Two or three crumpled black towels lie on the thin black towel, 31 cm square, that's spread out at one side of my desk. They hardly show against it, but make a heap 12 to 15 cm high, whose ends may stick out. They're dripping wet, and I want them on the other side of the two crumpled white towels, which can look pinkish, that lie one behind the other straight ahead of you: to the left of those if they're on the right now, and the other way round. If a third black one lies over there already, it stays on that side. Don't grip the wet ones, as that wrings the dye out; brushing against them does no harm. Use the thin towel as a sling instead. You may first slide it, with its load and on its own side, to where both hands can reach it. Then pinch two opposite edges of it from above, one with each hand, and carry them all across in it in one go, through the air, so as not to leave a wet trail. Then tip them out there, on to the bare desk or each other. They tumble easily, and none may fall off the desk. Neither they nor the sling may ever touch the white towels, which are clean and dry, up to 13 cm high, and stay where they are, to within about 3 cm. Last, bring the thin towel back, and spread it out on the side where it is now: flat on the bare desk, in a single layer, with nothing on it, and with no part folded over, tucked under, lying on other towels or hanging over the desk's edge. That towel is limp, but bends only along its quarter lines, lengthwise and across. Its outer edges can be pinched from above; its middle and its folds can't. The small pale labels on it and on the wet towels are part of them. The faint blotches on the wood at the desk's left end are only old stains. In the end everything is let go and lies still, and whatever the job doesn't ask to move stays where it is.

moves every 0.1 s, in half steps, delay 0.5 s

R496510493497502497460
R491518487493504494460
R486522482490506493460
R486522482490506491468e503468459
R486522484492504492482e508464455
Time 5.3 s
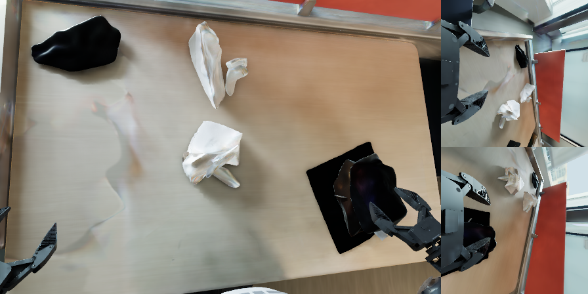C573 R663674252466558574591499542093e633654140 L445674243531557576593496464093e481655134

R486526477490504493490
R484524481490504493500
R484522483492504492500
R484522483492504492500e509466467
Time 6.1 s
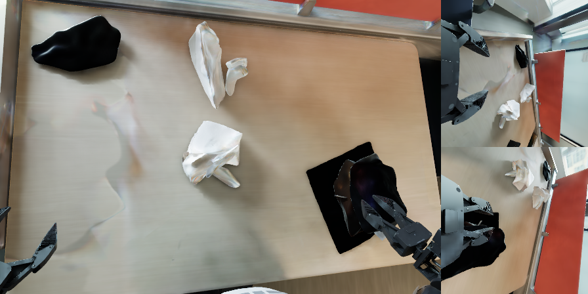C573 R660681246478569569593494536037e632648131 L445674243531557576593496464093e481655134

R486524484491504493500e514470479
R485524486494504492500e520466481
R486526482491502493500
R484528481491502495500
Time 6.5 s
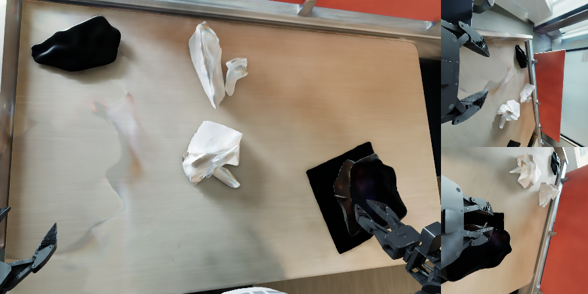C573 R658686242485574565594490532037e633642125 L445674243531557576593496464093e481655134

R487524486491502493500
R485524486491502493500e518482495
R488524492495502495500e518482495
R490528491497500497500
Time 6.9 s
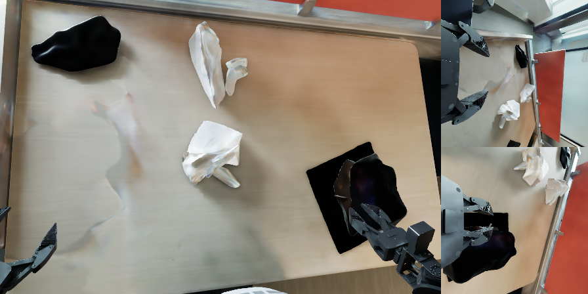C573 R656691239492578562595487529037e635637122 L445674243531557576593496464093e481655134

R492530492497500497500
R496532491495502496500
R494532492
R496530493497502497500e518490501
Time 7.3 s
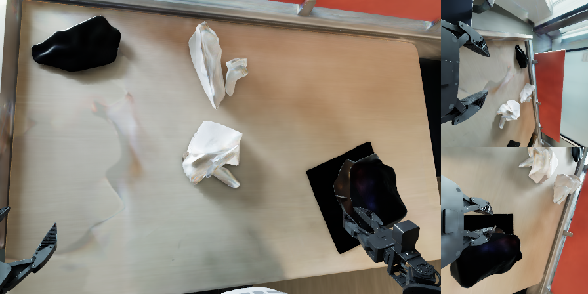C573 R654696237497582557595484528037e637635121 L445674243531557576593496464093e481655134

R496530493495502496500e522490504
R494530490495500496500
R495522495
R497520497
